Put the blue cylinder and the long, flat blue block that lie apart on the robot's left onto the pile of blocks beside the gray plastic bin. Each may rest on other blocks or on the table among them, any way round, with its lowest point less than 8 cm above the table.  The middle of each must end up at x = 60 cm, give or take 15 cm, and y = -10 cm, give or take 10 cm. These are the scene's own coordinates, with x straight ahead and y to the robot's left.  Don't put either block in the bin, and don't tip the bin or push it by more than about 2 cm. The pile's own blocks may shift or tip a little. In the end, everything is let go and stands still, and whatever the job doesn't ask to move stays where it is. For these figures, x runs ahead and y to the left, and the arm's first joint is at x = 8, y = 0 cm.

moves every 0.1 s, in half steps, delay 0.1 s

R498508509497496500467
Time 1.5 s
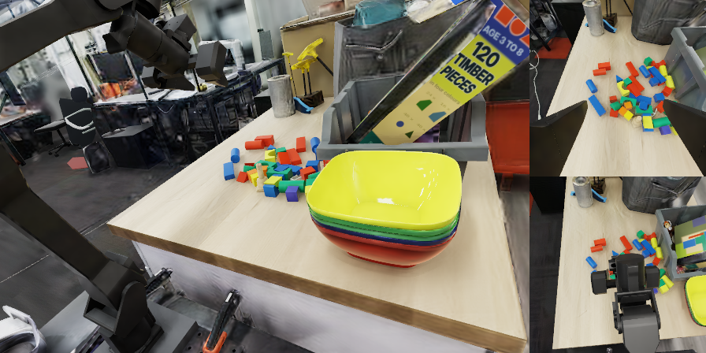C528 R466522405535566567588501453087

R497516518497494500468
R499520522497492500483
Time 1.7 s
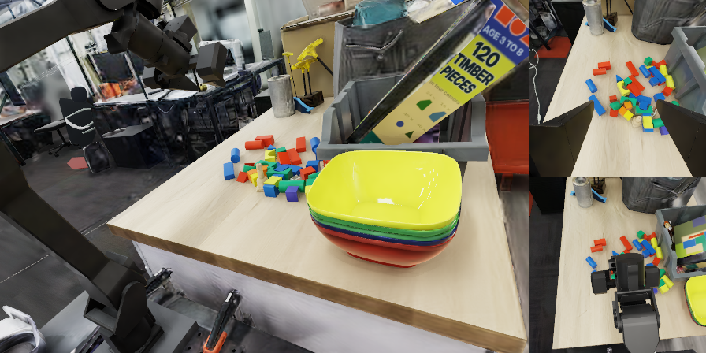C528 R466523405534566567589500454061

R499522522497492500500
R496522522497492500500
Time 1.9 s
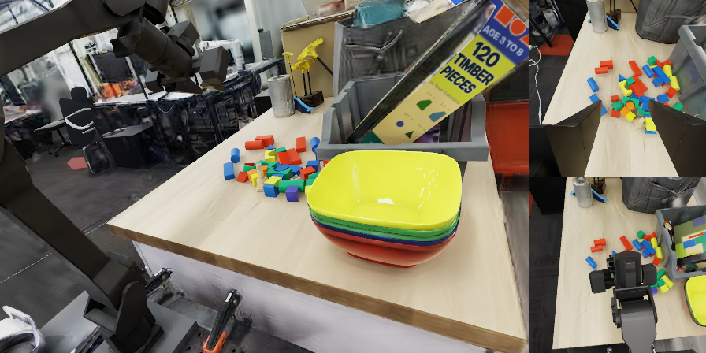C528 R465525408532567567590500457054

R496520522497492500500
R498514513
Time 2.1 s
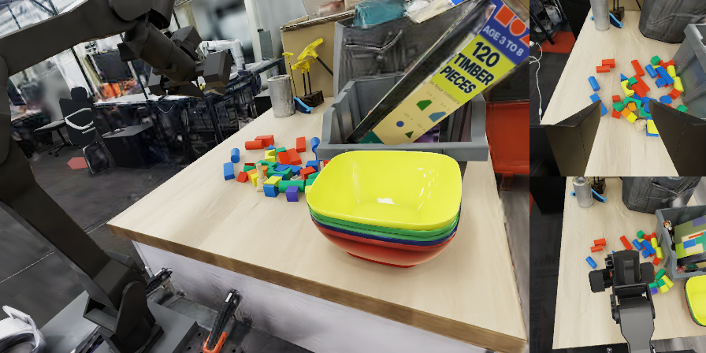C528 R465528410530568567591500459053

R499512514497496500500
R498516519496494502500
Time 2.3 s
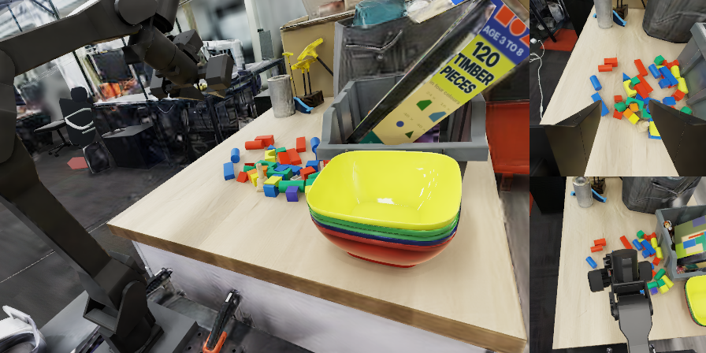C528 R465529411529568567592500461053

R498520523496492502500
R497520520497492500500
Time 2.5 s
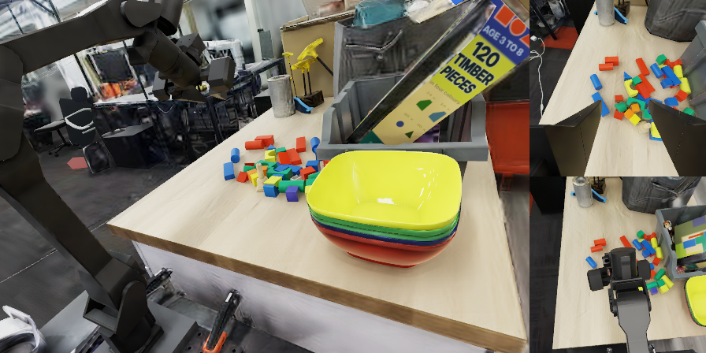C528 R465531413527570566593500463053

R497520520497492500500
R497522520494492501500
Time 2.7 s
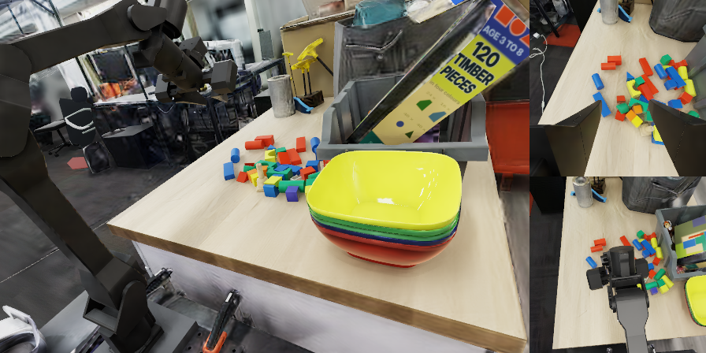C528 R464533415525570567594499465053

R496522522496492499500
R497518520497494500500
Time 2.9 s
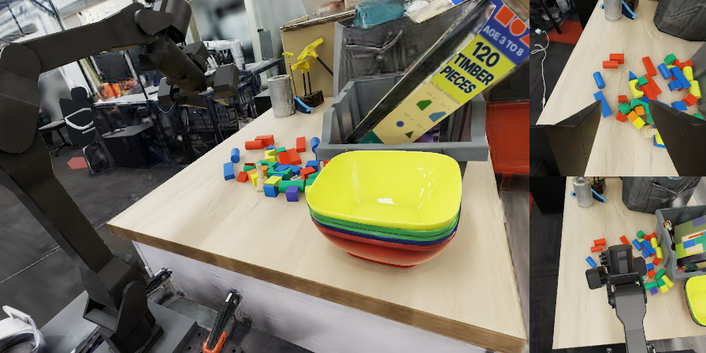C528 R464535417523572566595499468053

R498518519497494500500
R497518520497492500500
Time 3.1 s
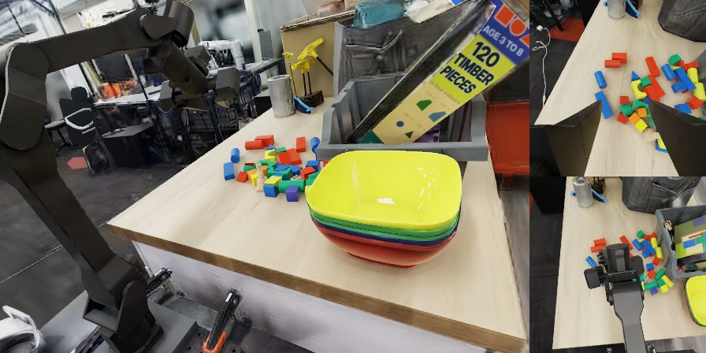C528 R464537419521572566595499470053

R499518522497492500500
R498518523497492500500
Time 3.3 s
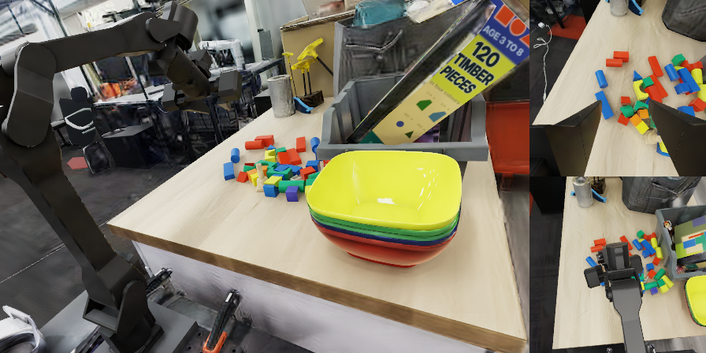C528 R464539421520573565596499473053

R496520522496492502500
R496520522497492500500
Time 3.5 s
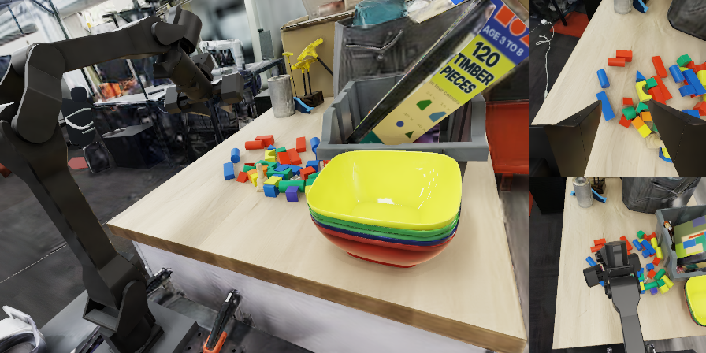C528 R463542424517574565597499475053

R498518523497492500500
R497518520497494500500
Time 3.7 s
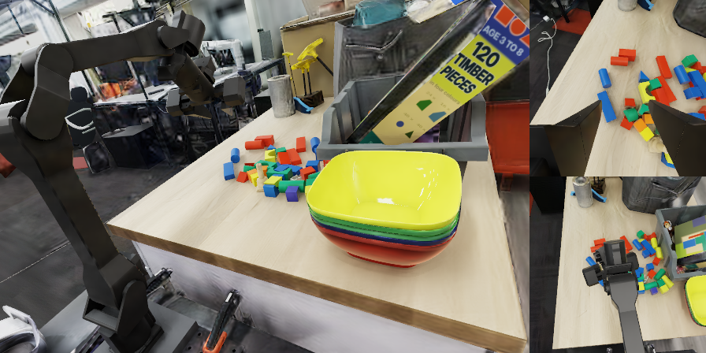C528 R463544426515575564598499478053

R497518520497492500500
R497520520497492500500
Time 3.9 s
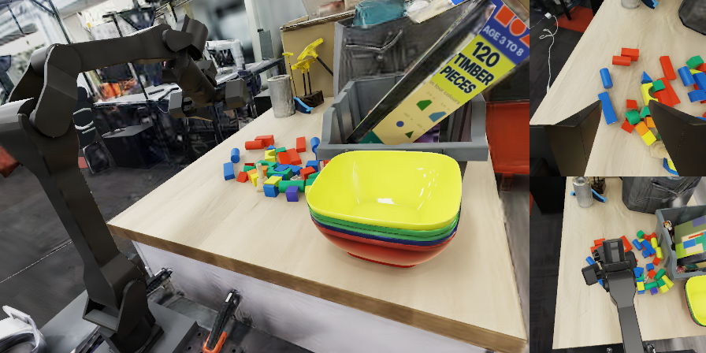C528 R463546428514576564598499480053

R499520522496492502500
R497520520496492502500
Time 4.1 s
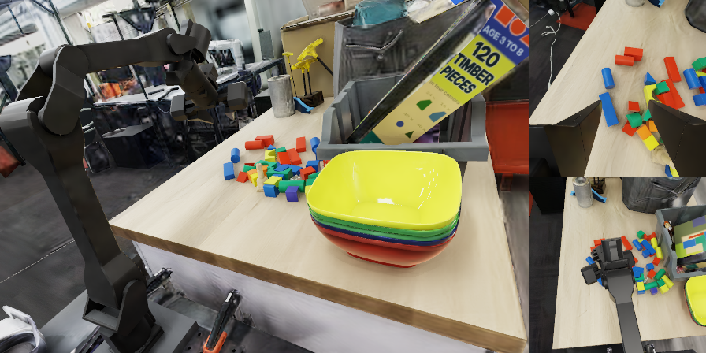C528 R462548430512576563599499483053

R499518522497492500500
R496520522496492499500
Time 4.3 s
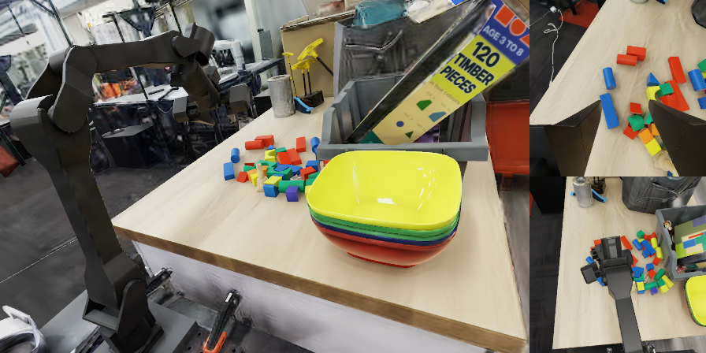C528 R462550432509577563599499486053

R498520523497492500500
R497516520497494500500
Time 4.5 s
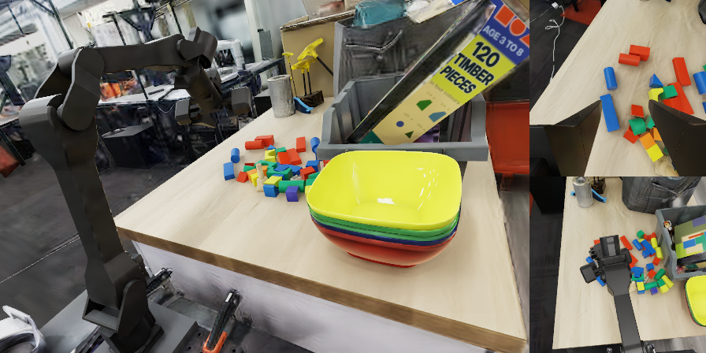C528 R462552434508578562599499489053

R498520519497494500500
R497518520497492500500
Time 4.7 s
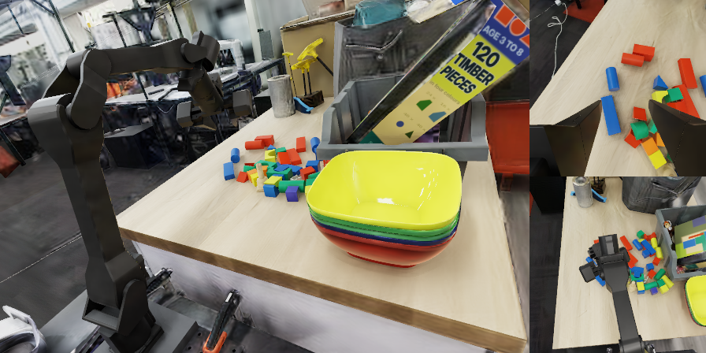C528 R461554436506579561600499491053

R497522520497492500500
R497520520497492500500
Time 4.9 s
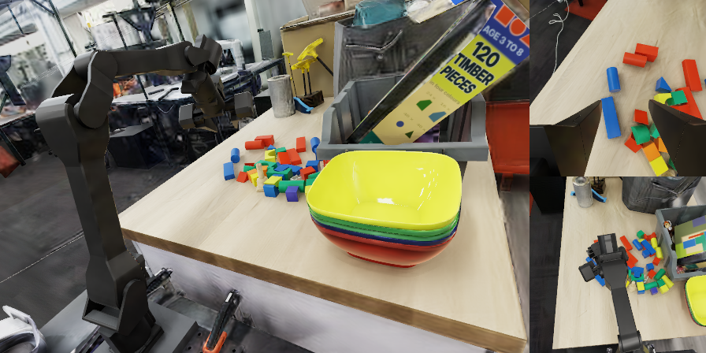C528 R461557438504580560600499494053

R497520520496492502500
R498518519497492500500
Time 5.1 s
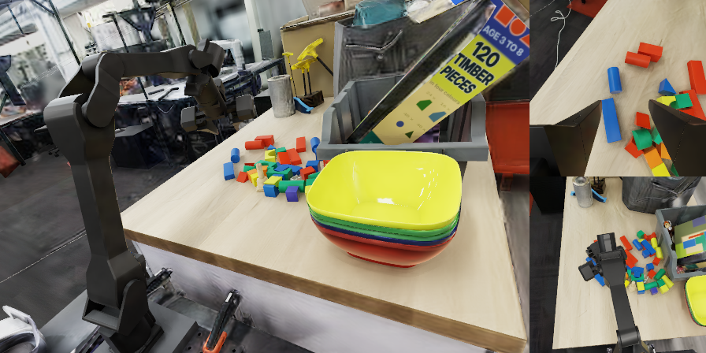C528 R461559440503580559600500496053

R497518518497494500500
R498518516497494500500
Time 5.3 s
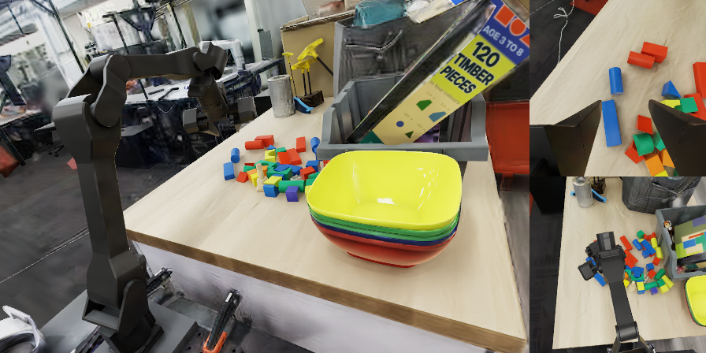C528 R461561442501581558600500499053

R498512513
R497512510497496500500
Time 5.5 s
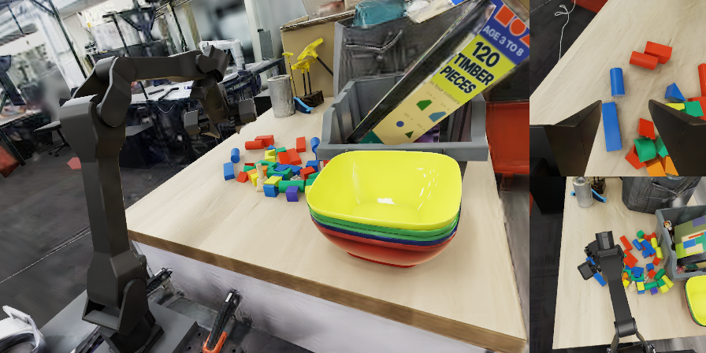C528 R460563443499582558600500501053

R497510510497496500500
R500512510497494500500
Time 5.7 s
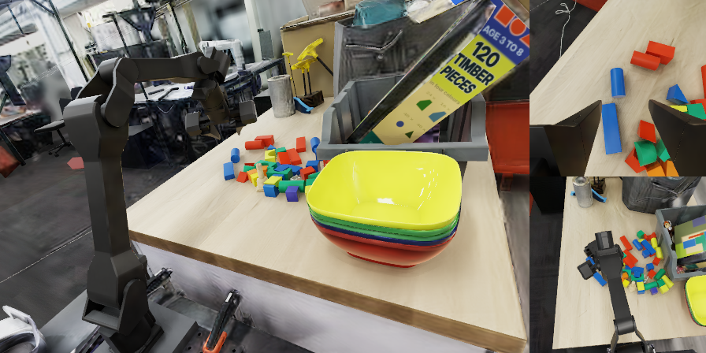C528 R460564444499582557600500502053

R501512508
R500510507
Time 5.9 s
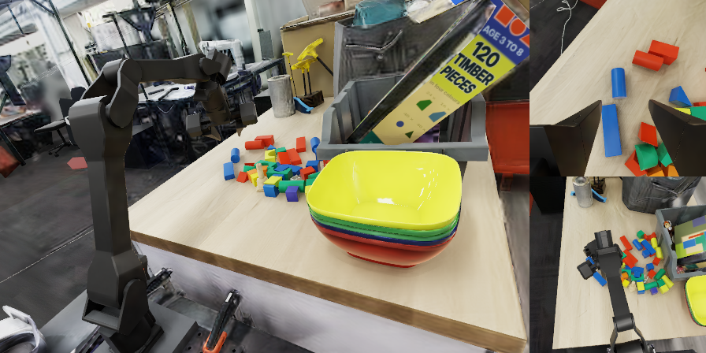C528 R460565445497583556600501504053

R500508507500498500500
R500508507498496499500
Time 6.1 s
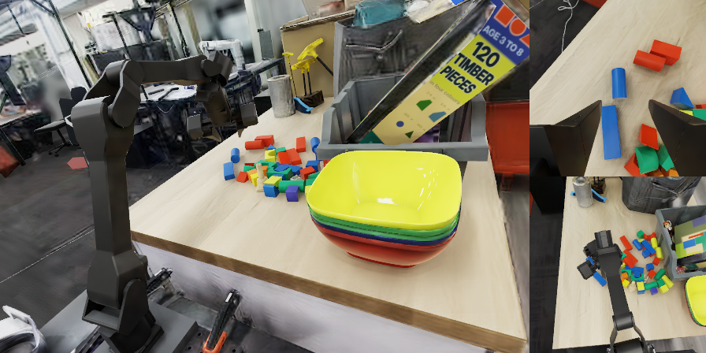C528 R460566446497583556600501505053

R501508506
R499506504499496502500
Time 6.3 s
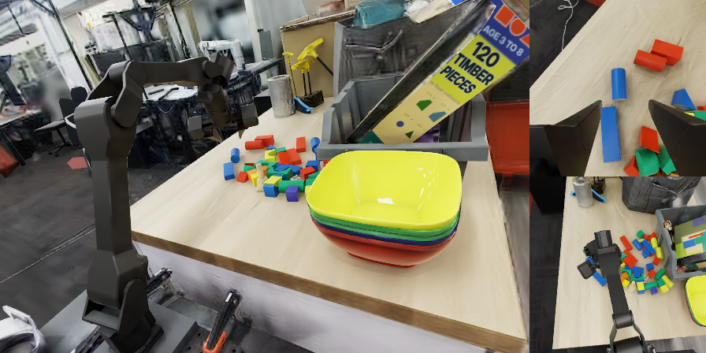C528 R460567446497583556600501505053

R499508504
R501506506
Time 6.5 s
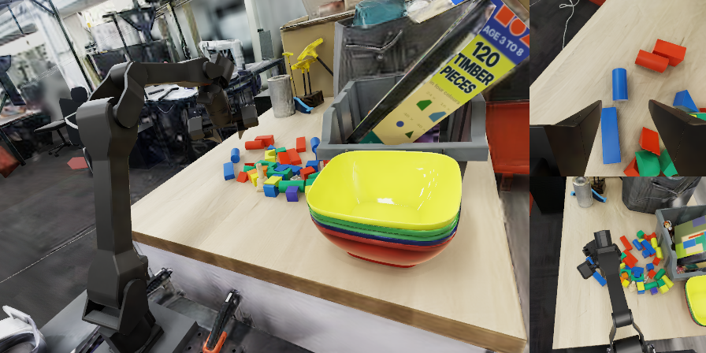C528 R460568447495583555600501507053

R499506504498498499500
R501506506
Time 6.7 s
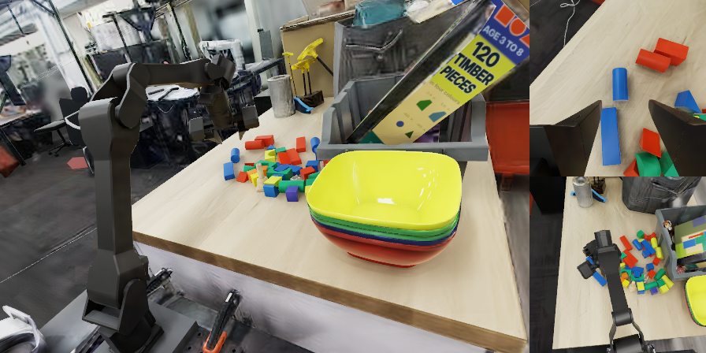C528 R460569447495583555600501507053

R498506506
R501506506499498502500
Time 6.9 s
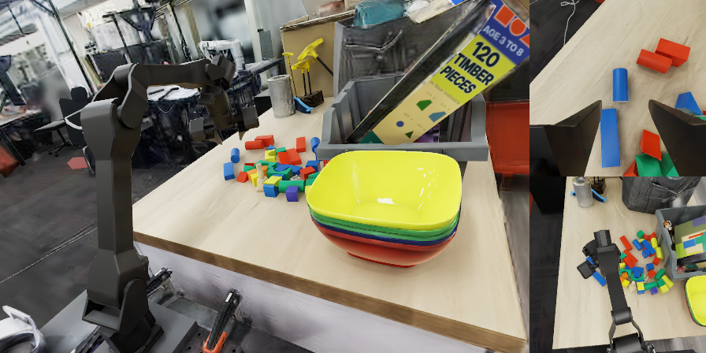C528 R460569448495584554600501508053

R501506506
R499504504500498500500
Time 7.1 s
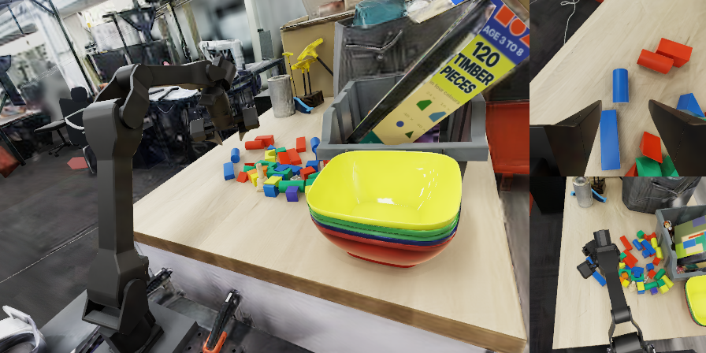C528 R460570448494584554600501508053

R499504502
hold
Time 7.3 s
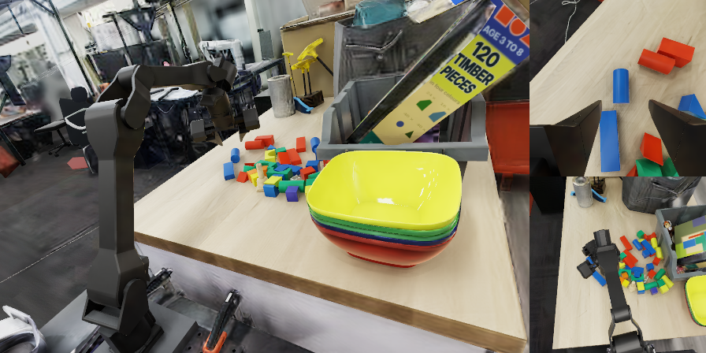C528 R460570449494584554600502509053

hold
hold
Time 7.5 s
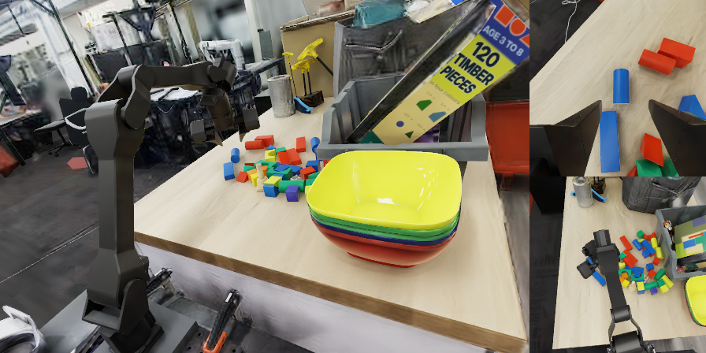C528 R460571449494584554600501509053

hold
R500510507
R499520514
R497524518
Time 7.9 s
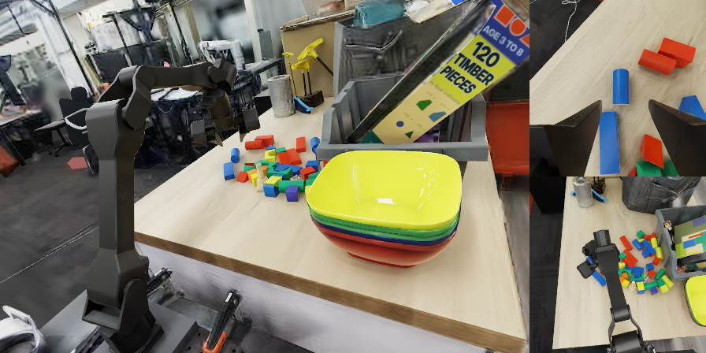C528 R460572449494584554600501509053

R497520518
R497510510
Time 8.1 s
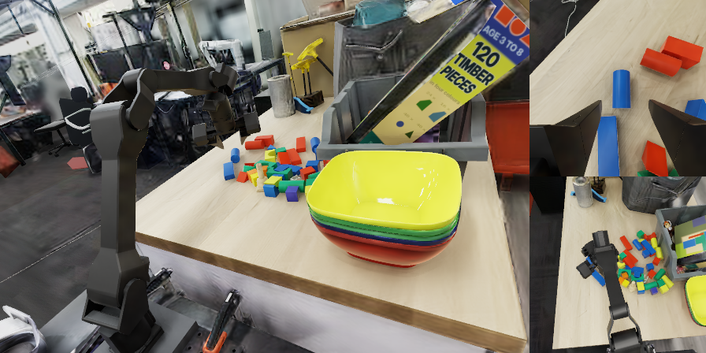C528 R459574451494584554600501510053

R498510509
R497512510
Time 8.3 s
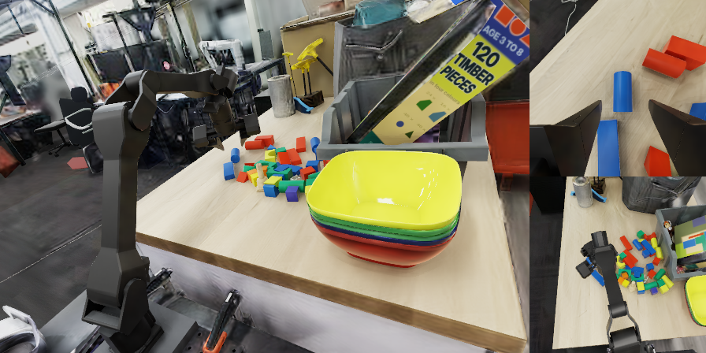C528 R459576452494584554600501510053

R499516512
R499514512
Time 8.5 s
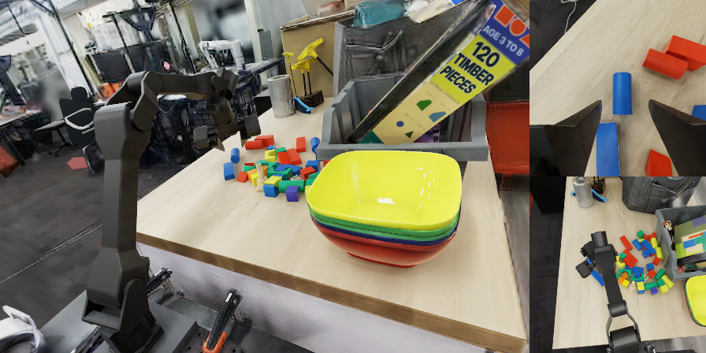C528 R459577453494584554600501510053

R500512510
R498510509
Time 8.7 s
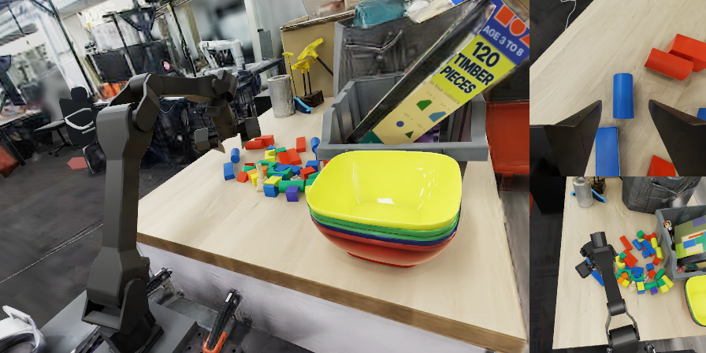C528 R459579454494584554600501510053

R500510507
R500508507
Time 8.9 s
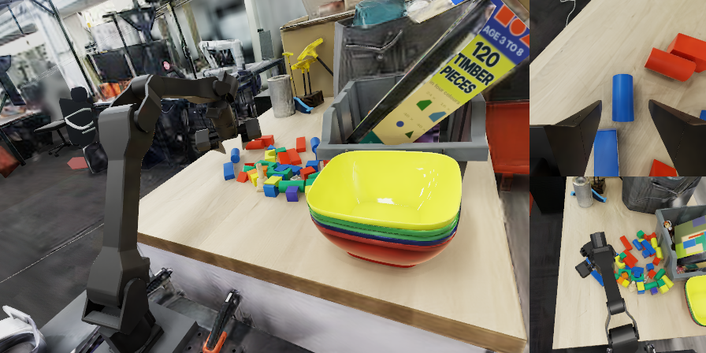C528 R459580455494584554600501510053

R498504506
R499504504
